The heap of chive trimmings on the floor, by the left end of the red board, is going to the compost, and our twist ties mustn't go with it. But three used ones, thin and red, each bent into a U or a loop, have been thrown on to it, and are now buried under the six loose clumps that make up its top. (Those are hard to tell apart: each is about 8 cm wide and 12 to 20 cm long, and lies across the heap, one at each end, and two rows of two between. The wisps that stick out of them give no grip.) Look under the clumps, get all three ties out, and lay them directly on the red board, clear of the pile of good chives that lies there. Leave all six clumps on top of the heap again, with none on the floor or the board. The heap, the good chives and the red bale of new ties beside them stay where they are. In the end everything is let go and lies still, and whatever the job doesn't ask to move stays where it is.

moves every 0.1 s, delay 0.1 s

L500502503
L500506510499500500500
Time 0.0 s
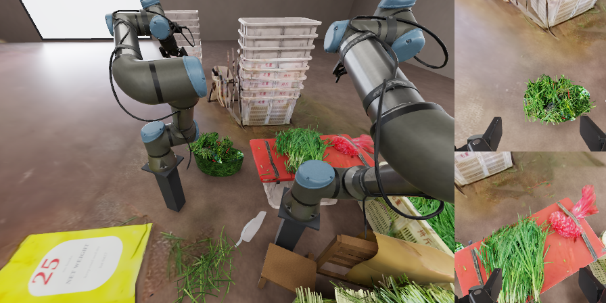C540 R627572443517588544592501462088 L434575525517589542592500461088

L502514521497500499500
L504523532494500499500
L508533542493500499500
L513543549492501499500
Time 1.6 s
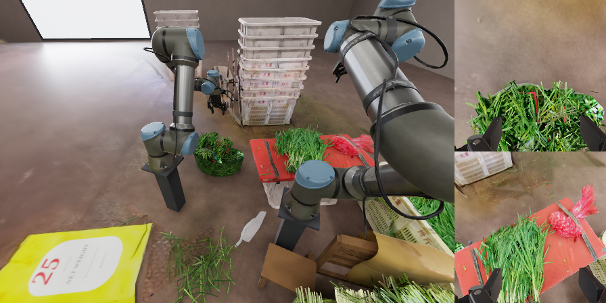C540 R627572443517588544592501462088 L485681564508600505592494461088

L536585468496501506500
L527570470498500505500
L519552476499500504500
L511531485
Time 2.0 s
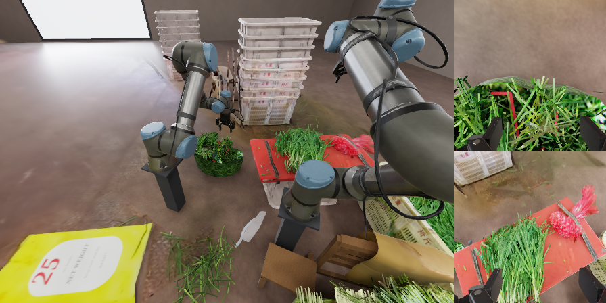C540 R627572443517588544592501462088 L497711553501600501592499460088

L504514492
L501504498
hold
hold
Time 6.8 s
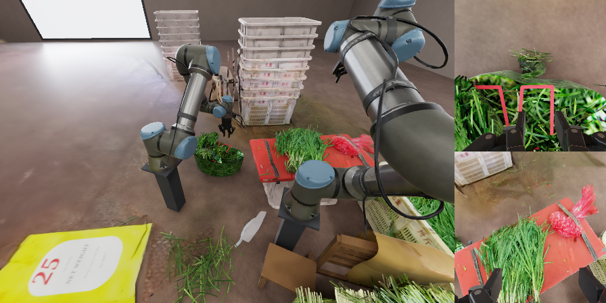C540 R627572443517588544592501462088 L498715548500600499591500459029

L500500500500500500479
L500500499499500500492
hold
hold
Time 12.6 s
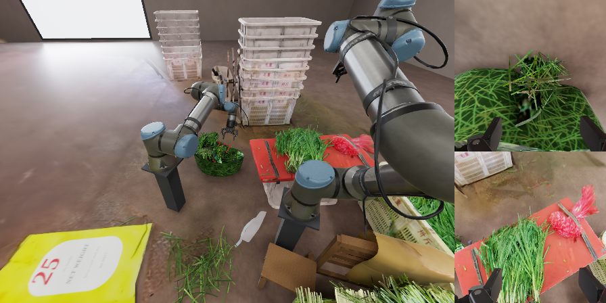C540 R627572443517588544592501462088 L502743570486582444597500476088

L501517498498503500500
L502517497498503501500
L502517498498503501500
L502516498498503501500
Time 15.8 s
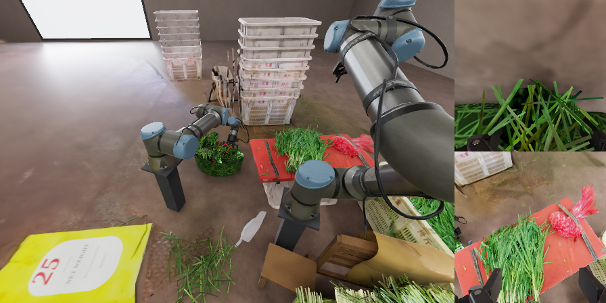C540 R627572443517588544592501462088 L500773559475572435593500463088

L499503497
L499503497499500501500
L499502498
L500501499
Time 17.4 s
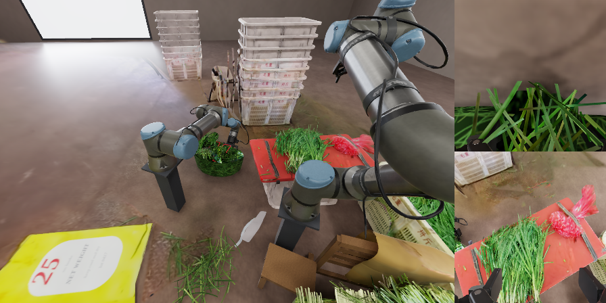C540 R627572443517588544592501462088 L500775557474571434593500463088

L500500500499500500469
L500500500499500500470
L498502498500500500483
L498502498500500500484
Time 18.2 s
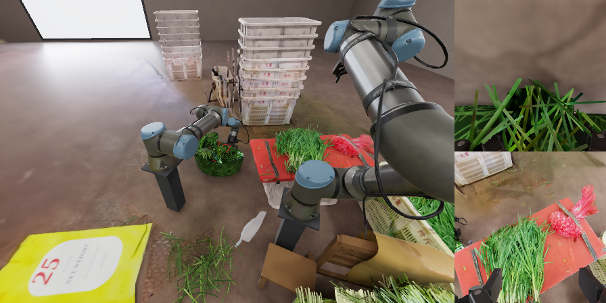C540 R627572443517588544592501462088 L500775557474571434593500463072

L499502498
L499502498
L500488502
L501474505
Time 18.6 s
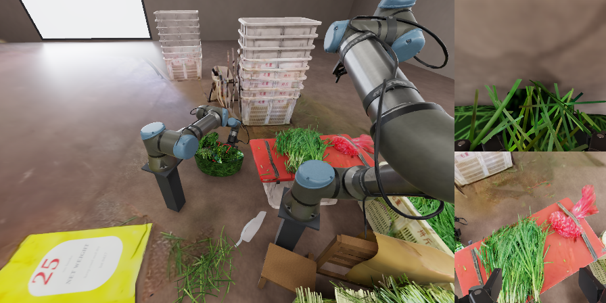C540 R627572443517588544592501462088 L500775557474570434593500463072

L502453508
L503443509
L502436507
L501437505
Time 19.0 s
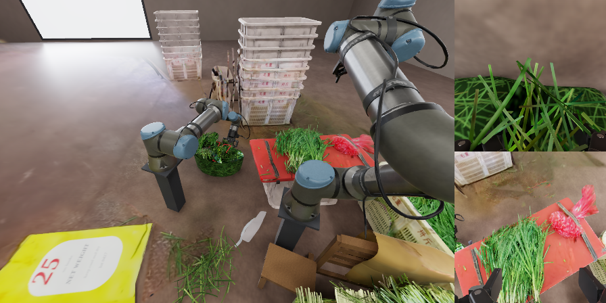C540 R627572443517588544592501462088 L501759560474570434593500463072

L498437503505500498490
L497437503510500496490
L495437503516500493490
L495438504518500493490
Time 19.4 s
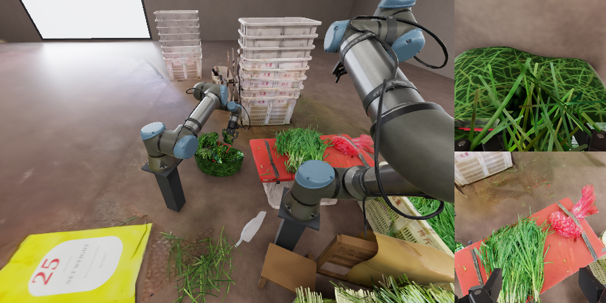C540 R627572443517588544592501462088 L500736560476576439593500463072

L494438502519500492490
L494437503519500493490
L495445502516500494490
L496454502513500495490
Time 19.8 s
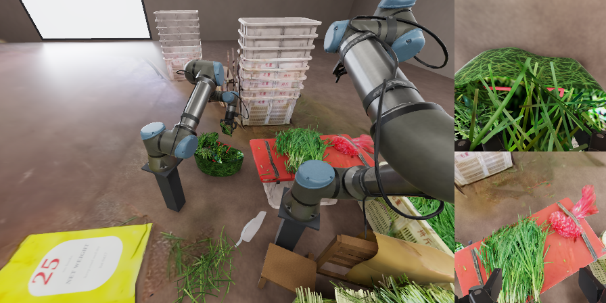C540 R627572443517588544592501462088 L498714561484590459593500463072

L498475501507500497490
L498489501503500498490
hold
hold
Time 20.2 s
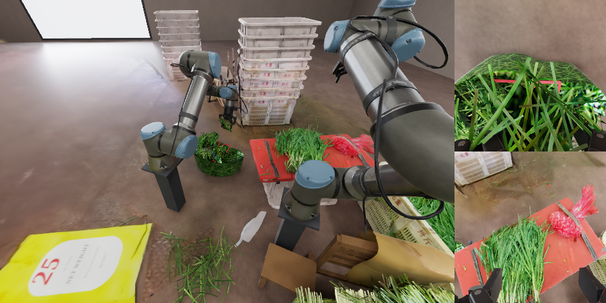C540 R627572443517588544592501462088 L497705562487594467593500463072

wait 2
L498500502501500500490
L492503506503499498490
L483505512505499496490
L474507518508500493490
L466507521511500492490
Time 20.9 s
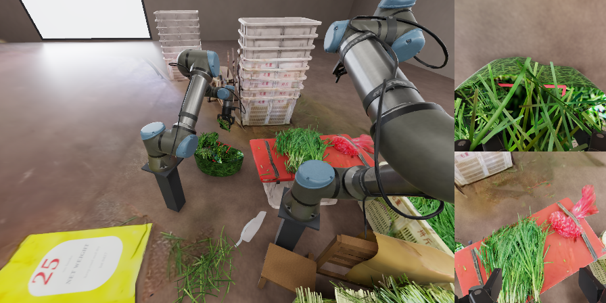C540 R627572443517588544592501462088 L494707564490595471593498464072

L459506522513500492490
L454504522514500492490
L451501520516501492490
L450498517517501493490
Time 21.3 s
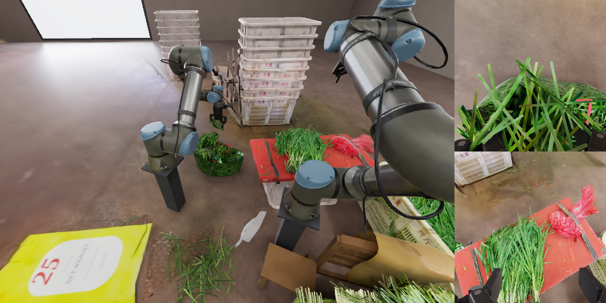C540 R627572443517588544592501462088 L479709572500599487593495463072

L450494513517501495490
L453492509516501496490
L457490505514501497490
L464490503512501498490
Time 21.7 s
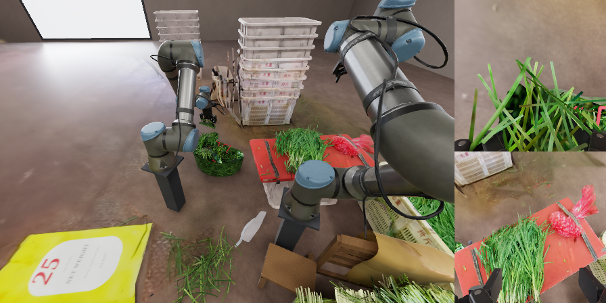C540 R627572443517588544592501462088 L461707577507599508592496461072

L473491502509501500490
L483494501506500500490
L493496500
L498498500
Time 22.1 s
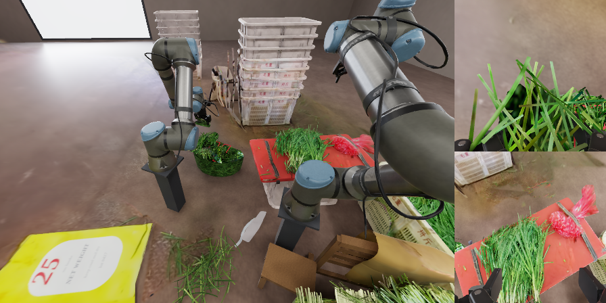C540 R627572443517588544592501462088 L452704577508598518592500460072

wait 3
R499500503
R496501513499500501500
R491502528499500502500
R484504545498499503500
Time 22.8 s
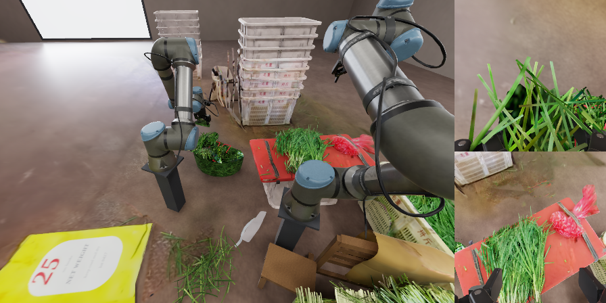C540 R627572446517588544592502462088 L452704577508598519592500460072

R477508558497499504500
R469514571496499505500
R460520581495499506500
R450529589494499506500
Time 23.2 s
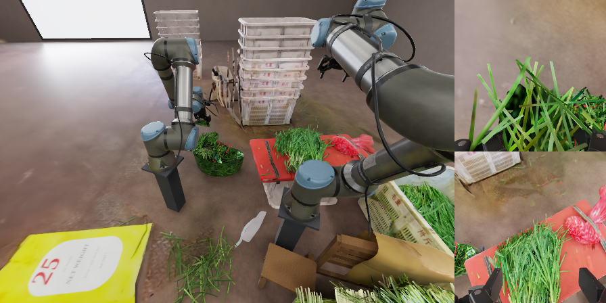C540 R618576468511591540592505462088 L452704577508598519592500460072

R439538594493499506500
R429550596493499506500
R418561595492499506500
R409574590491500505500
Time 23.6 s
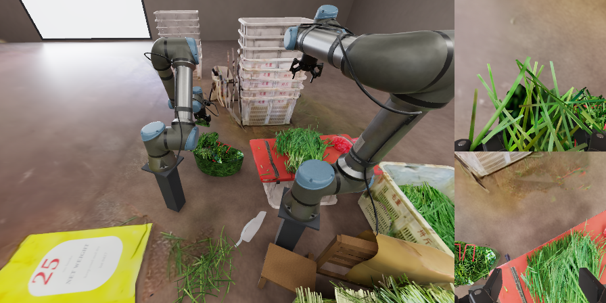C540 R596591502504595532592509463088 L452704577508598519592500460072

R401585582491500504500
R396596572491500503500
R432564542494500502500
R431569534494500501500
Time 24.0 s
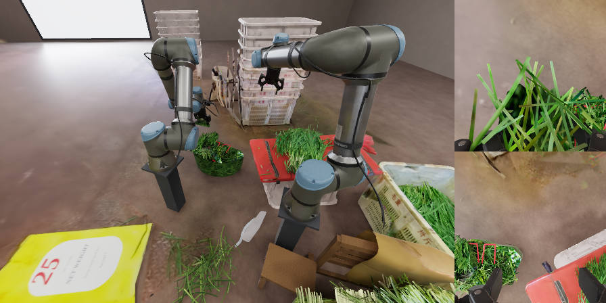C540 R561621530499598521592509462088 L452704577508598519592500460072

R422581529494500501500
R430572525494500501500
R434573516494501501500
R430583510494501500500
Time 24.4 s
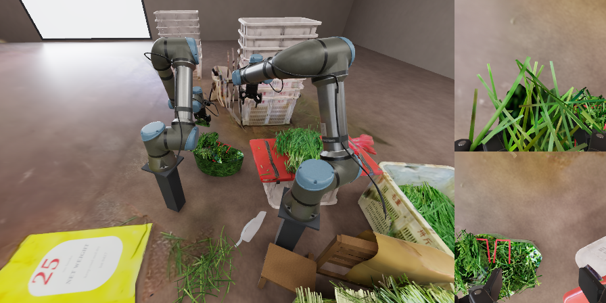C540 R537646540498599514592507461088 L452704577508598519592500460072

R408614507492500500500
R419607497493500499500
R430598491494500499500
R442586486495501499500
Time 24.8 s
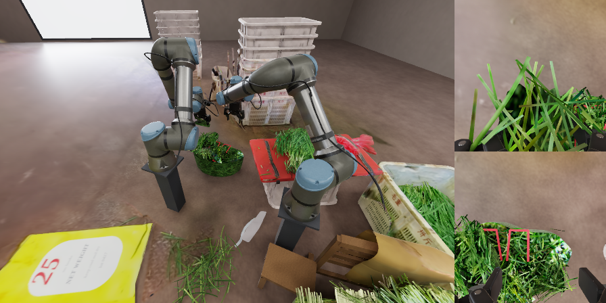C540 R509683541499600505592503460088 L452704577508598519592500460072

R455570485496500499500
R468552487497500499500
R481532492
R491514497
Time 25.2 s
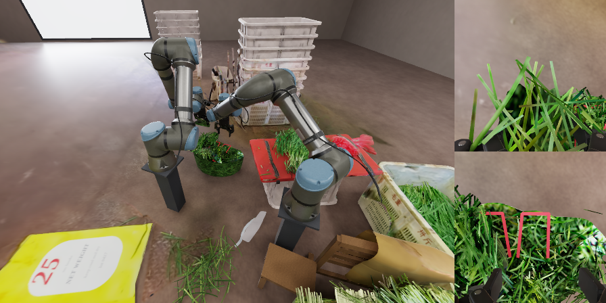C540 R493707537500600500592500460088 L452704577508598519592500460072

R497504499
hold
hold
hold
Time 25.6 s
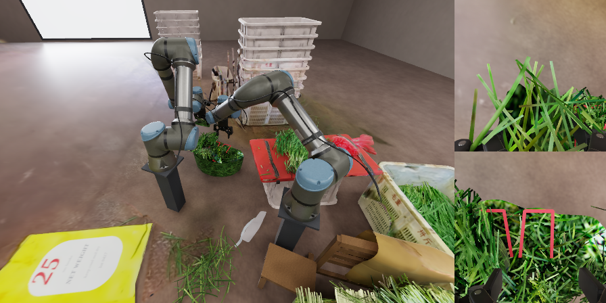C540 R492709536500600500592500460088 L452704577508598519592500460072

hold
R500501499499500500460
R500500500499500500460
R500500500500500500460
R500499501501500500460
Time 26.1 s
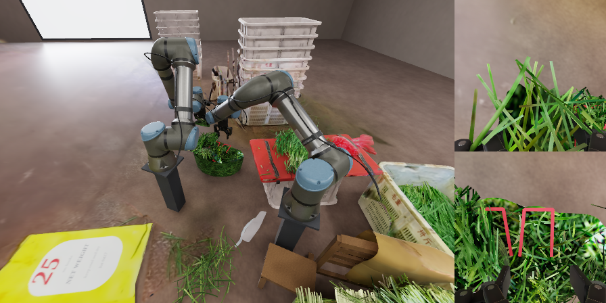C540 R492709536500600499592500460064 L452704577508598519592500460072

R500500501500500500464
R499498501500500500473
R499498501500500500484
hold
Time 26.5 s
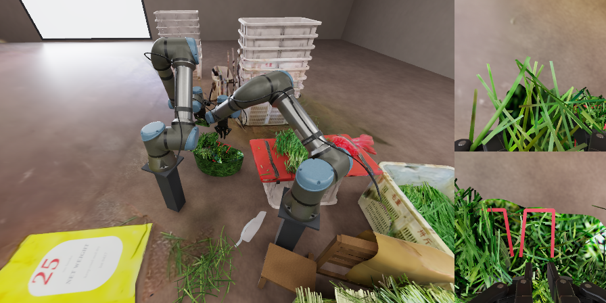C540 R492709536500600500592500460021 L452704577508598519592500460072

hold
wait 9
R510529504500501500500
R530582508500503500500
R540606508500503500500
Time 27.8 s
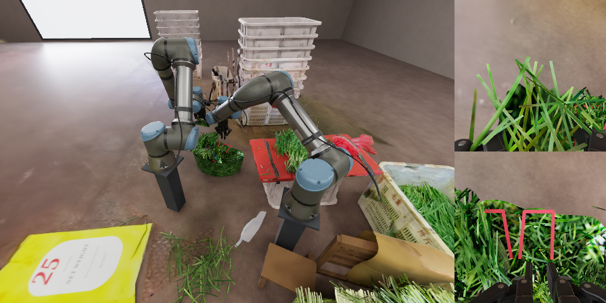C540 R494714537500600500591500459020 L452704577508598519592500460071

R528572503
R510523500
R501502500
hold
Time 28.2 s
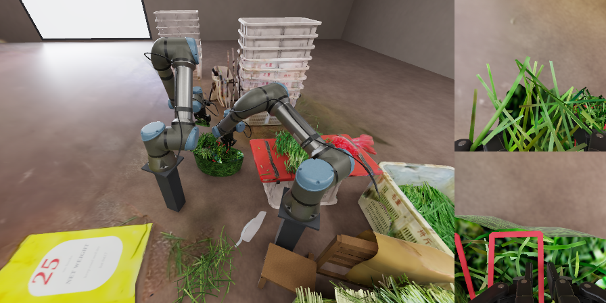C540 R502736539500600500590500457020 L452704577508598519592500460071

hold
R502502499
R501502499
R501502499
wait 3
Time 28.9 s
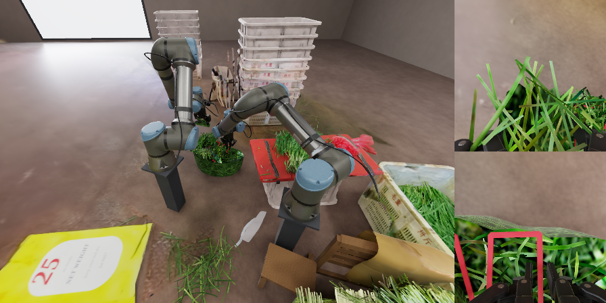C540 R502737538500600500590500457020 L452704577508598519592500460071

R501501500
R501501500500501501500
R501501500
R501502500
R500503500
R500502500
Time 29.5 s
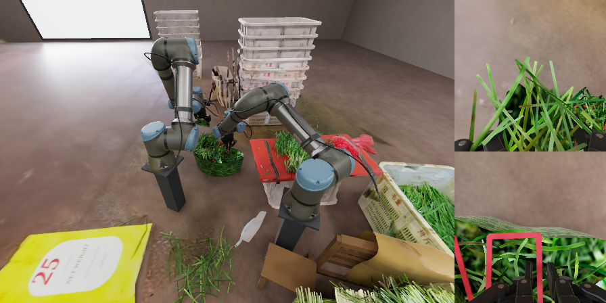C540 R503737538499600500590501457020 L452704577508598519592500460071

R499501501
R499501500
hold
R500500500
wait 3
R500500500500500500480
R500500500500500500480
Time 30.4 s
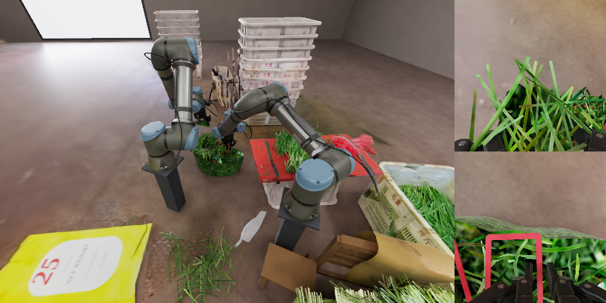C540 R502738538499600500590501456020 L452704577508598519592500460071

R500500500500500500480
R500500500500500500495
R500500500500500500494
R500500500500500500494
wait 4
R500482500
R500464500
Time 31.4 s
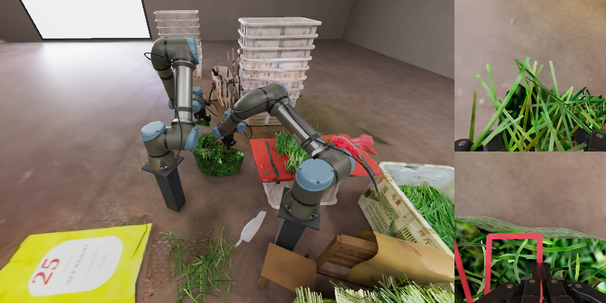C540 R503737538499600500590500456006 L452704577508598519592500460071

R500442501
R499435502
R503431498500497500494
R507432495500494500494
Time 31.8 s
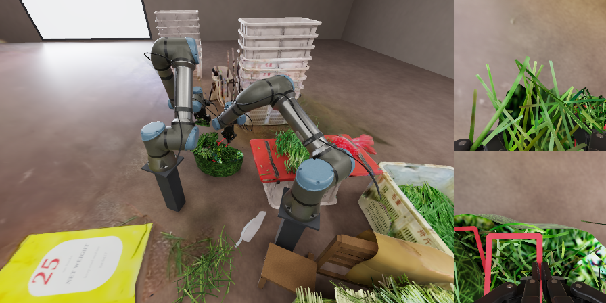C540 R503719538499600500590500457006 L452704577508598519592500460071

R514434489500489500494
R518435486501486501494
R523438481501483501494
R526440479501481500494
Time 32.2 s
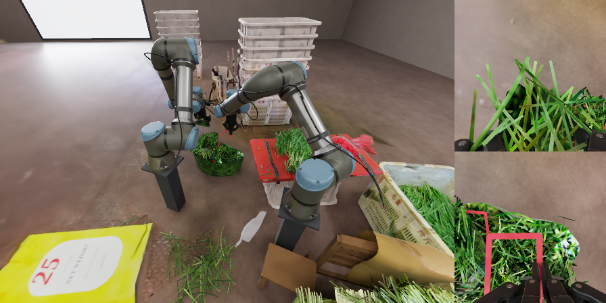C540 R508696534499600499595500470006 L452704577508598519592500460071

R529443476500480500494
R531445475500480500494
R532447473500482501494
R533448472501483500494
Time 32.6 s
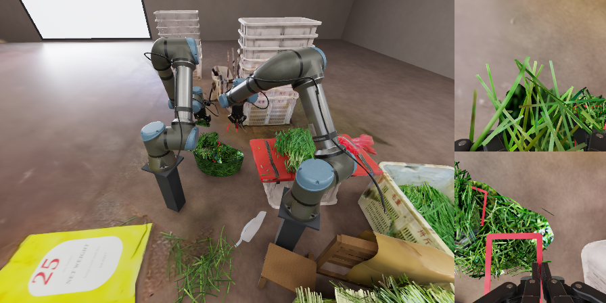C540 R520674523499600499600501497006 L452704577508598519592500460071

R522467482501490500494
R510485493501495500494
hold
hold
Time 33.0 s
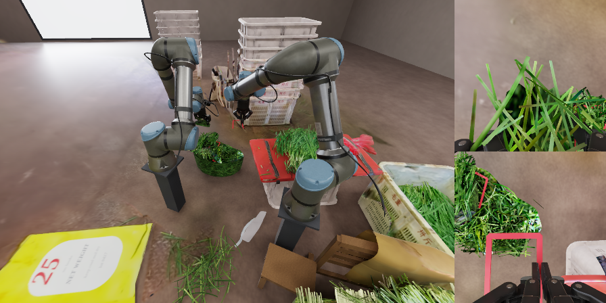C540 R525666519499600500600501506006 L452704577508598519592500460071

hold
hold
R504502497
R518510488
R536520475
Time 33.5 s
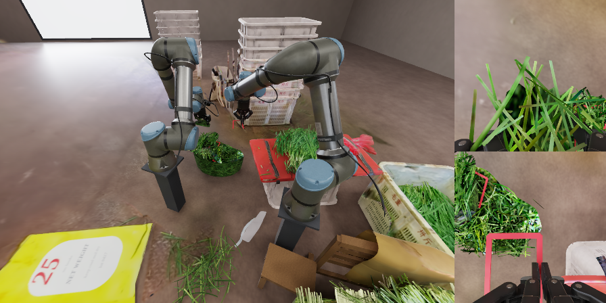C540 R526666518499600500600501506006 L452704577508598519592500460071

R552528463
R559532453
R561531446
R556527446
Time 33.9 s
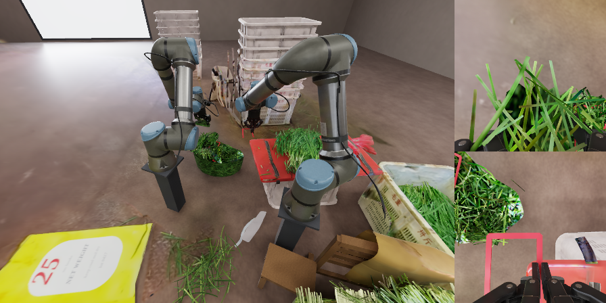C540 R544677504499600500600501506006 L452704577508598519592500460071

R546521453
R530513469
R514505486
R503500497
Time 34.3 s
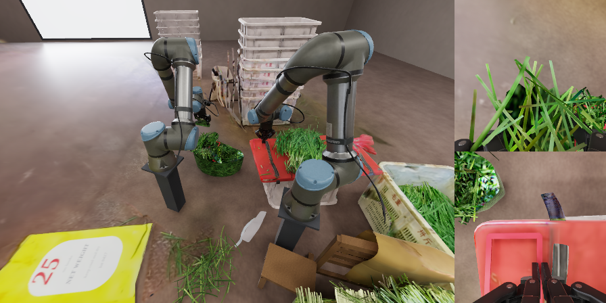C540 R560684488499600500600501506006 L452704577508598519592500460071

hold
hold
hold
R499499501500500499514
R499498502500499498514
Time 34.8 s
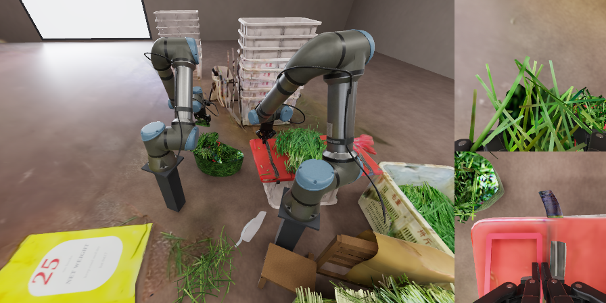C540 R560684488499600500600501506006 L452704577508598519592500460071

R498484501499501499514
R498471501500503500505
R489455496500506500500
R481450492500507500500
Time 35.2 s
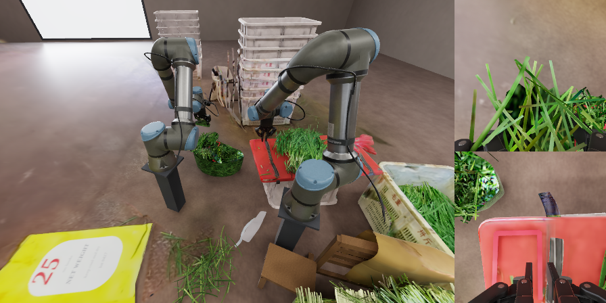C540 R559678488500600499600500504020 L452704577508598519592500460071

R470448488500508500500
R467450487500508500500
R469458488500506500500
R474464490500505500500
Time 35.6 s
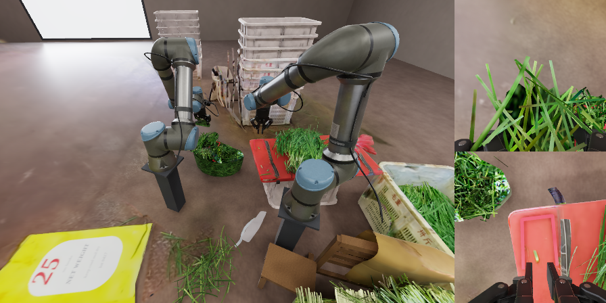C540 R549660484501600499600499495020 L452704577508598519592500460071

R485481494
R493491497
hold
hold
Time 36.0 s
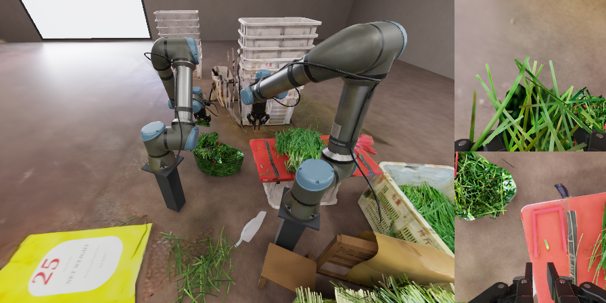C540 R544653482501600499600499491020 L452704577508598519592500460071

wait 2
L505500497501500500490
L510501494503500499490
L514501492503500499490
L515500492503500498490
L514501493502500499490
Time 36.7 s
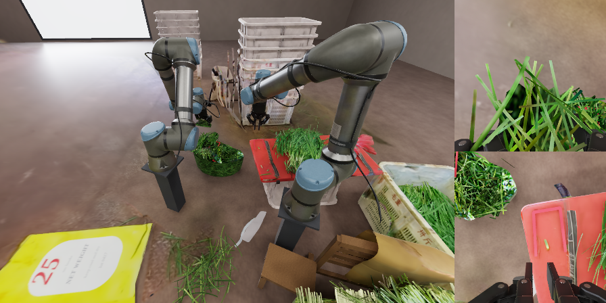C540 R544653482501600499600499491020 L455704575509597521592500460071

L514501492503500498490
L513501493503500499490
L514502491503500499490
L514502491503500499490
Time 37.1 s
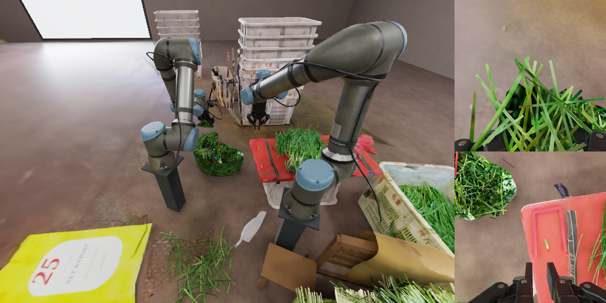C540 R544653482501600499600499491020 L460704573511596525592500460071

L514502491503500498490
L515502491503500498490
L515502491
L512502492502500499490
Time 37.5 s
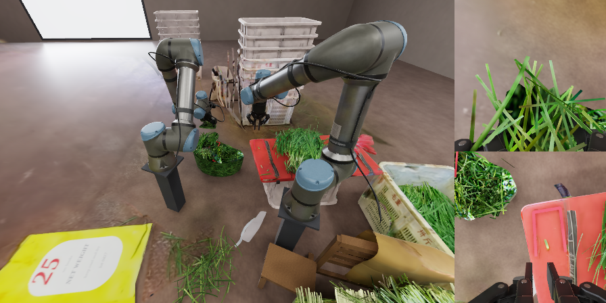C540 R544653482501600499600499491020 L465704570513595529592500460071

L511501493502500499490
L512502492503500499490
L515502491503500499490
L514502491503500499490
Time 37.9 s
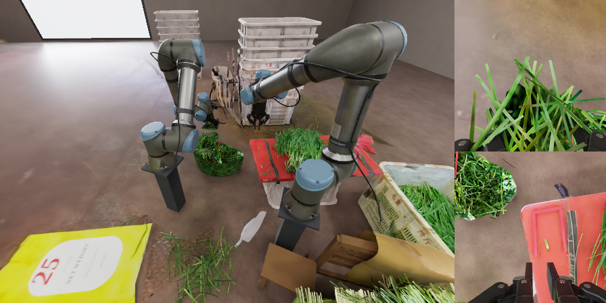C540 R544653482501600499600499491020 L470704568514594532591500460071

L514502491503500499490
L514502491502500499490
L514502491502500498490
L511501493502500499490
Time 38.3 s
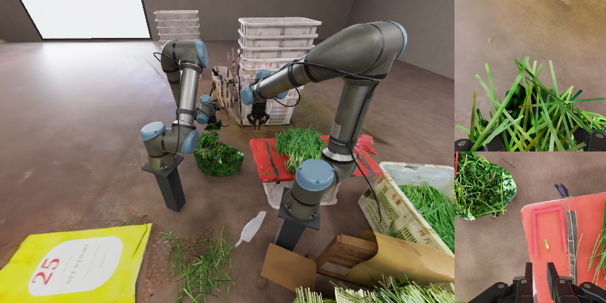C540 R544653482501600499600499491020 L475704565515592535591500460071

L512502492503500499490
L513502492503500499490
L514502491503500498490
L514502491
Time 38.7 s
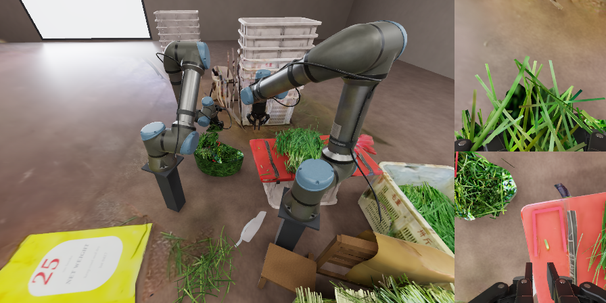C540 R544653482501600499600499491020 L480704562517591539591500459071

L514502491502500499490
L514502491503500499490
L514502491503500499490
L512502492502500499490
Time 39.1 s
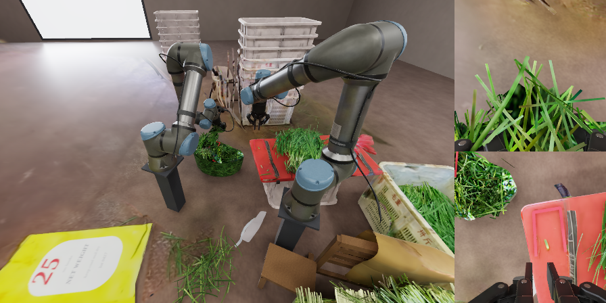C540 R544653482501600499600499491020 L485704559519589542591500459071

L511503493502500499490
L511504492503500498490
L514505491503500498490
L514504491503500498490
